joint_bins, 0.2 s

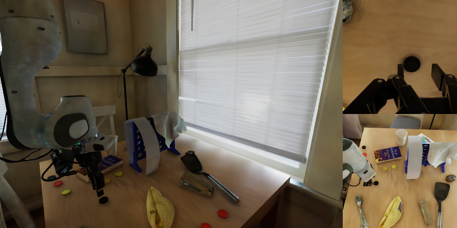R joints 8 16 -6 -159 -34 182 41, 377 55 55, 9 -1 -100, 8 100 0, 45. Camera 181 -517 461, 69 69 -23, 70 -71 -1

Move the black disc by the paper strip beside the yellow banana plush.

126 128 129 128 129 129 127 129
